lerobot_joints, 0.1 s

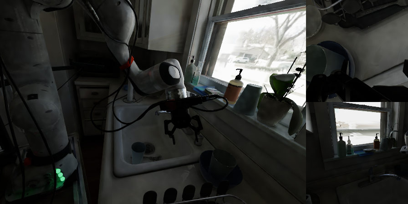R joints 4 -1 -25 -137 -51 133 -24, 443 -279 161, -6 -57 -82, -68 63 -38, 87. Camera 85 -500 506, 55 72 -42, 82 -56 11
{"j1.pos": 4.0, "j2.pos": -1.4, "j3.pos": -24.9, "j4.pos": -137.0, "j5.pos": -50.8, "j6.pos": 133.3, "j7.pos": -24.2, "grip.pos": 99}

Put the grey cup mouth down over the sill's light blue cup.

{"j1.pos": 14.4, "j2.pos": 7.6, "j3.pos": -35.5, "j4.pos": -133.8, "j5.pos": -69.7, "j6.pos": 138.7, "j7.pos": -30.5, "grip.pos": 100}
